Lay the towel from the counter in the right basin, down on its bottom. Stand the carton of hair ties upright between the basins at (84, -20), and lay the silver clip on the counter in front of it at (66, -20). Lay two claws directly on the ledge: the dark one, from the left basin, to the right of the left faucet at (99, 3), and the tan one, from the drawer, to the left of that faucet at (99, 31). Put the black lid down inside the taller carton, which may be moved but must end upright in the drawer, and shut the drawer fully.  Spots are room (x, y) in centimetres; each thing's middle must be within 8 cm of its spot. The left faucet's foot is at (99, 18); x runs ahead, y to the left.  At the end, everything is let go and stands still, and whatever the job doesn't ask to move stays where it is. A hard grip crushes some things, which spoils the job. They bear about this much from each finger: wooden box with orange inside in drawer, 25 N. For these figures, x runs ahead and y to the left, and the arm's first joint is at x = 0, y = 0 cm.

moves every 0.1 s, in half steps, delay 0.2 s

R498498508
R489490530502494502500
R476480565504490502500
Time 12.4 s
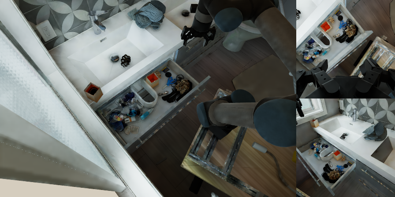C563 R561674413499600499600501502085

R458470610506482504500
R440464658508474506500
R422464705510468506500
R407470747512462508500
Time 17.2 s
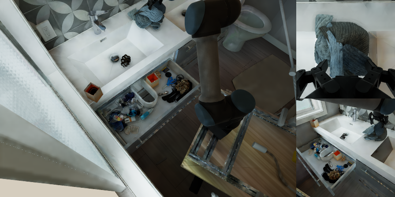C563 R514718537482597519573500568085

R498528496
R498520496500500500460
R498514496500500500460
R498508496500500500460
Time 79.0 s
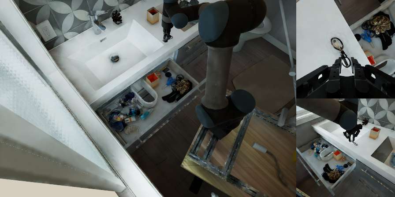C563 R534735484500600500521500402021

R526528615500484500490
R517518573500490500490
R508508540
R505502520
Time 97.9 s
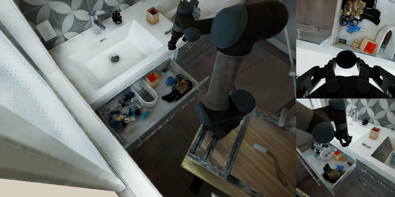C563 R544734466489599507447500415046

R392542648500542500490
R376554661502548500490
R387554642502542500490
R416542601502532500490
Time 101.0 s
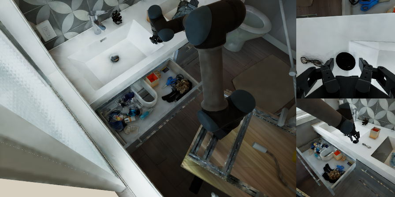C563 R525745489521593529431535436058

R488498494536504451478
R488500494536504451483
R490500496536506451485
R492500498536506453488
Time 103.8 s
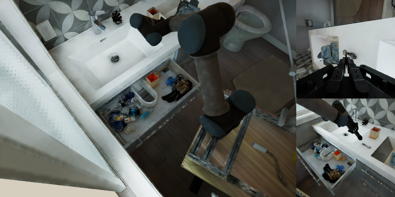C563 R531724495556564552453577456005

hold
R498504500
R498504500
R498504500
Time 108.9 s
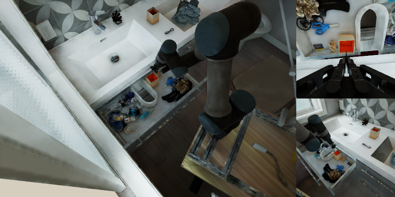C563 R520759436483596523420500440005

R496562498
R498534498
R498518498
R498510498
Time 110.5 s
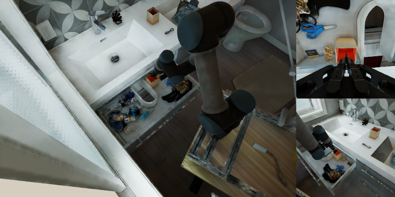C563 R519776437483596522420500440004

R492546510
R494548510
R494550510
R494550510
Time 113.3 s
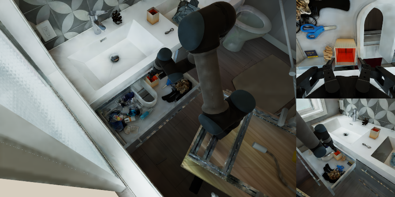C563 R519775437485597519421500439052

hold
hold
hold
hold
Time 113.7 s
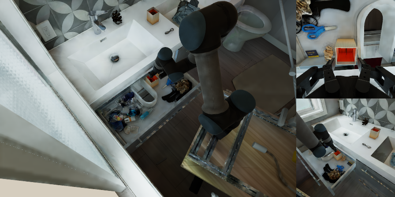C563 R519774437485597519421500439052

R504510506498498502500
R515526521490496508500
R534546541479490517500
R556564564471486529500
R575574585466484541500
R586572597470484553500
R592562604476488559500
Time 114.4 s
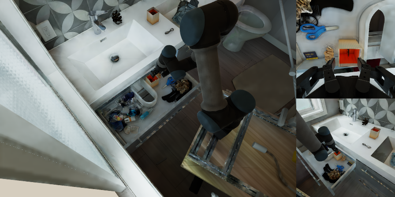C563 R523778441479597512423491437052

R588548597484492559500
R573532579490496550500
R550520554495498534500
R531512531497500520500
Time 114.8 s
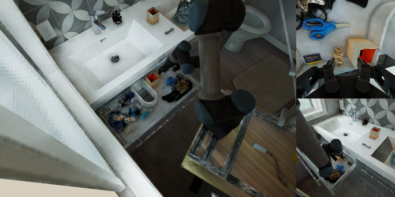C563 R534786454455589499433465435052

R517508517500500510500
R508506506
R504506502
R502504502
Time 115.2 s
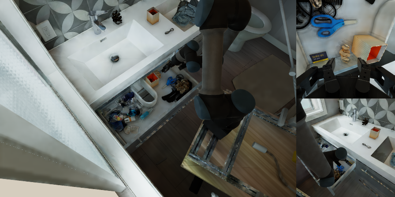C563 R538787458447585498436459435052

R500504500
hold
hold
hold
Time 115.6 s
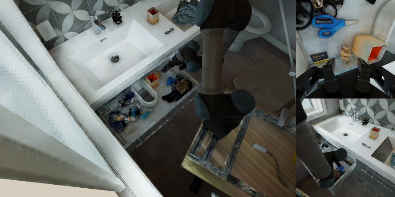C563 R538788458447585498436459435052

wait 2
R494510500
R488520500
R482530499
R482530499
R480534497
R478536497
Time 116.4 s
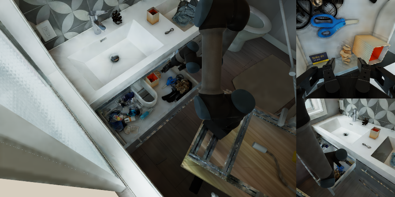C563 R537790458447585498436459435052

R476540497
R476542497
R476544497
R476542497
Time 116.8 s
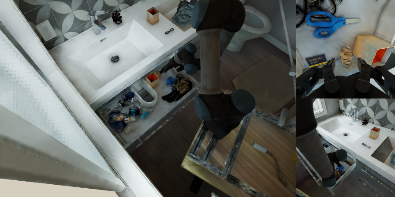C563 R534794458447585498436459435052

R476542497
R474542497
R476542497
R478536499
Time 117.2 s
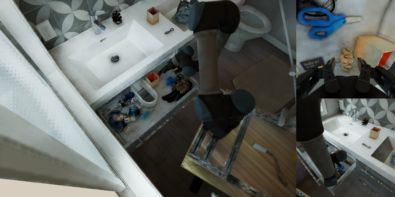C563 R532799457447585498436459435052

R482532499
R488522500500500500468
R492514498500500500468
R496508498500500500468
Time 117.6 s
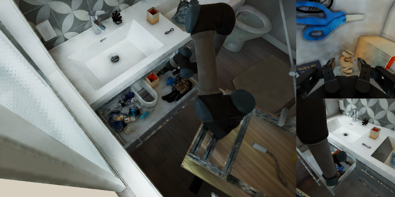C563 R529804457447585498436459435052

R498504498
R498502498500500500476
R500500498500500500490
R500500498500500500490
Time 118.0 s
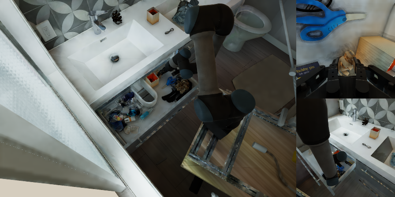C563 R528805457447585498436459435030

R500500498498500500490
hold
hold
hold
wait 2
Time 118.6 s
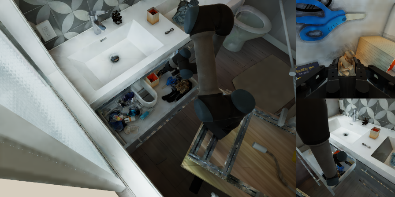C563 R528805457447585498436459435030

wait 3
R516476501
R530454501
R548414496
R564378492
R567352481
R567334471
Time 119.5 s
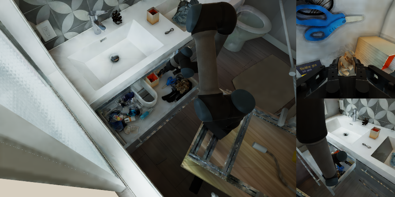C563 R532799457447585497436458435030

R551368472
R537364463
R528360455
R504348444502508500490
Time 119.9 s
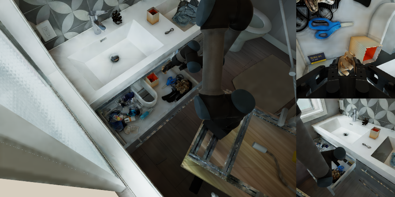C563 R539782454447585497436458435030

R486338435502514500490
R459338428502522500490
R460376442502518500490
R446380440500522500490
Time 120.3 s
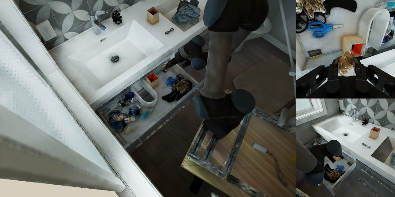C563 R539764448447585499434459437030

R434380437500524500490
R423372431500526500490
R413362427500528500490
R430392441500522502490
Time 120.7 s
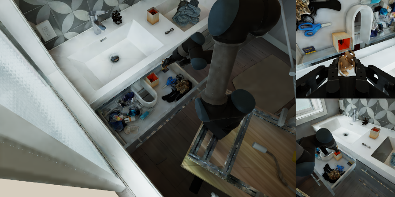C563 R532749440448585504428459444030

R428388439500524502490
R426386435500524502490
R419374429500528500490
R411362425502530500490
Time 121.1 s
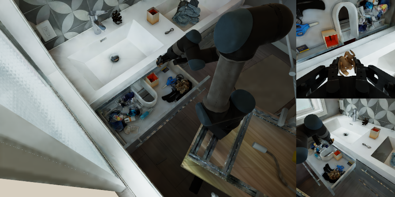C563 R523735433448585510423458452030

R430390441502524500490
R428386441502524500490
R426382439502524502490
R418372435502526502490
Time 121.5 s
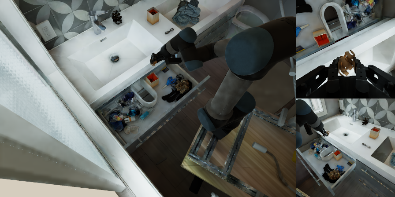C563 R513721425450585515418459461030

R422378439502524502490
R428388443502522502490
R449418460502516502490
R467444473500510500490
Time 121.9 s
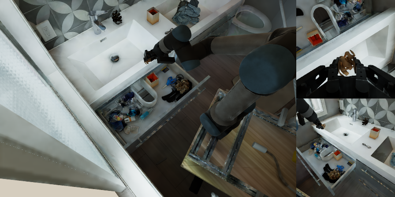C563 R505710419451585520415459468030

R483466485500506500490
R492480494
R496486498
R498490500
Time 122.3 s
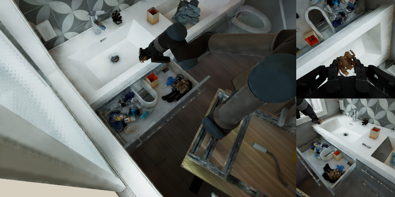C563 R500702414452585522413459473030

R500492500
R500494500
hold
hold
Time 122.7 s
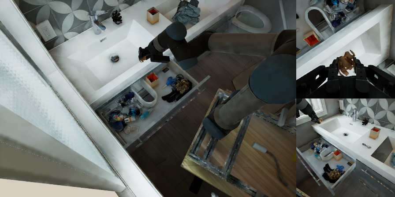C563 R500701414452585523413459473030

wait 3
R498502504
R485496513
R469490531
R446484550
R421478571
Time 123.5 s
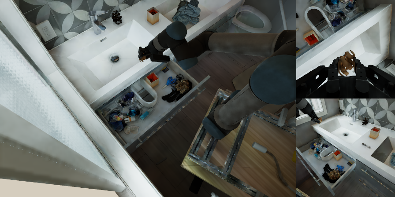C563 R499700415452585523413458473030

R398476592
R376474609
R355478625
R337482636
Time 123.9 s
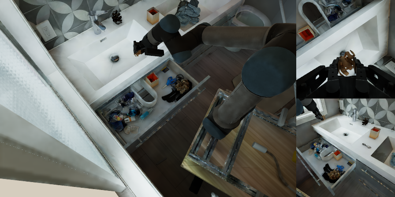C563 R489697424452585523413458473030

R320492645
R308504651
R298518650
R292532648
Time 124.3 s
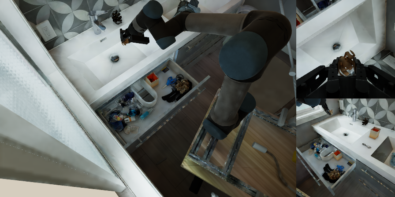C563 R470694441452585523413458473030

R290548642
R291566634
R295582624
R304596611
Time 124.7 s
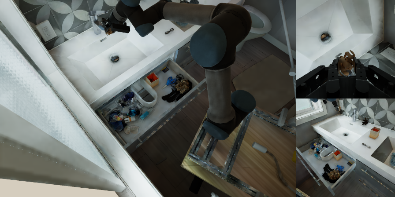C563 R448696457452585523413458473030

R314608595
R327618580
R341624564
R358628551
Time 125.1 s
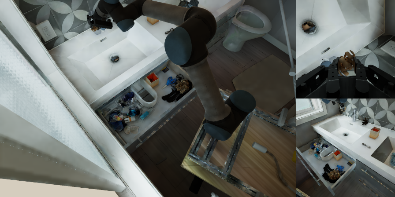C563 R421707472452585523413458473030

R377628537
R393626526
R411620517
R428610507
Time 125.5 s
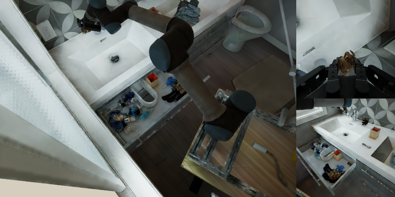C563 R406719478452585523413458473030

R442596502
R456580498
R470562497
R482544495
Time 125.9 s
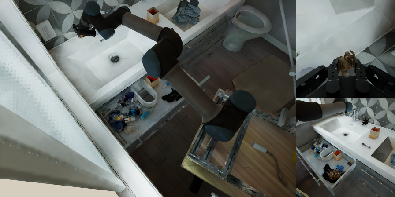C563 R396730480452585523413458473030

R490532496
R496524496
R498518498
R500516498
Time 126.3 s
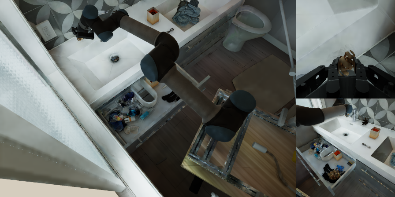C563 R393735480452585523413458473030

R500514498
R500514498
R500510498
R500506498
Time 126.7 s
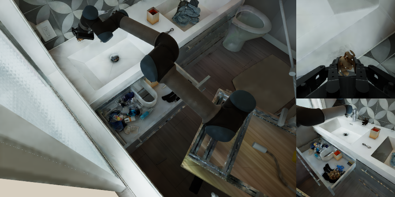C563 R393736480452585523413458473030

hold
hold
hold
hold
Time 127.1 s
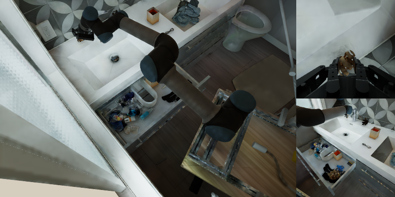C563 R393737480452585523413459473030

R500500500
R500502500
R500504500
R500506500
R500508500
R500508500
R500510500
R500512500
R500512500
R500514500
R500514500
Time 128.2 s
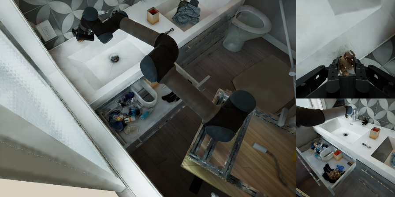C563 R393738480452585523413459473030

R500514500
R500512500
R500512500
R502512500
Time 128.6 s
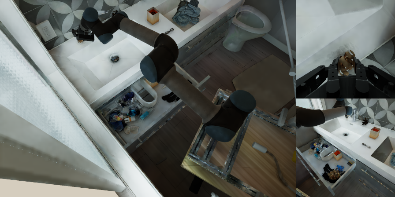C563 R393739480452585523413459473030

R502512500
R502514500
R500512500
R500500500
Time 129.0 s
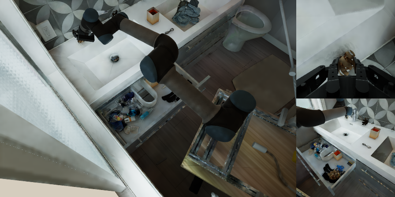C563 R393740480452585523413459473030

hold
R500498500
hold
hold
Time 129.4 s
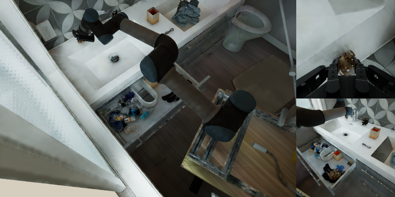C563 R393740480452585523413459473030

hold
R500500500500500500515
R500500500500500500515
R500498500500500500515
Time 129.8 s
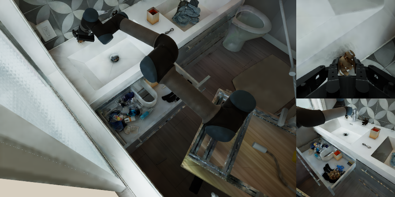C563 R393740480452585523413459473030

R500498500500500500515
R512478494500500500514
R524458489
R543422478
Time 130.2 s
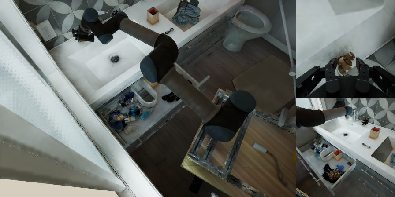C563 R393740479453585523413459473045

R557390470
R568364461
R574350455
R559378464
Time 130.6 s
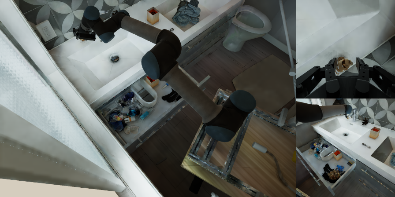C563 R397734477453585522413459473045

R562376460
R562372458
R568362455502500502506
R572352451502500502506
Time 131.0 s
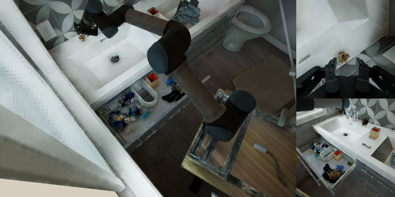C563 R405718471453585522413459473045

R566364456502500502507
R558378460502500502507
R543412474
R529440483
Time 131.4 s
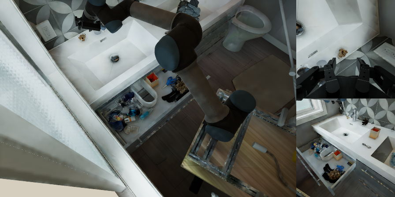C563 R412704466453585523413459473049

R518462491
R512476496
R508484498
R506488500
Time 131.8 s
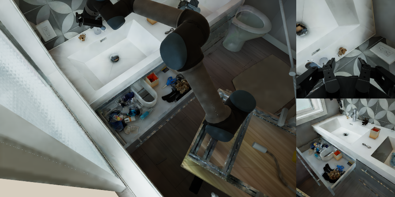C563 R416697464452585523413459473052

R502494502
R500498502
hold
hold
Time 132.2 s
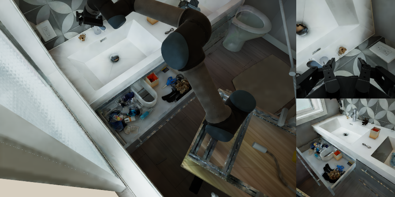C563 R417695463452585523413458473052

hold
R498506494
R499516480500498498500
R502532454498496496500
R507552422498494494500
R514572388498490490500
R524590355498488488500
R537608323501484484500
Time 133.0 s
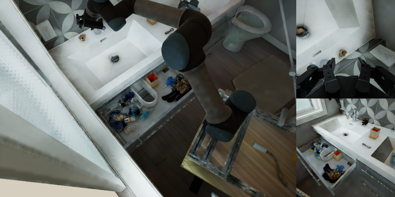C563 R417698459453585522413460472052

R554622294501482482500
R575634269501480480500
R565604316501484484500
R585610303501482484500
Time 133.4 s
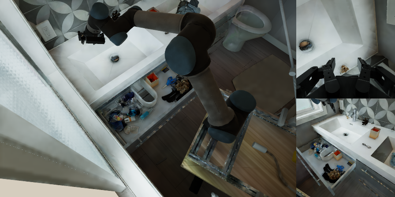C563 R421710440457588519413465467052

R608614290503482482500
R592590331503484486500
R619600310503482484500
R646606295503480482500
